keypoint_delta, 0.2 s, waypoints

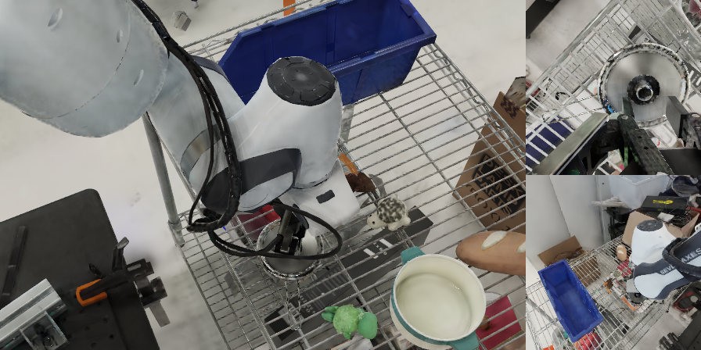R 47 840 418, 2 100 0, 27 0 96, 38. Camera 904, 0 85 53, 100 0 0

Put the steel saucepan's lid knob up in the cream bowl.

R501511503498502503501499511
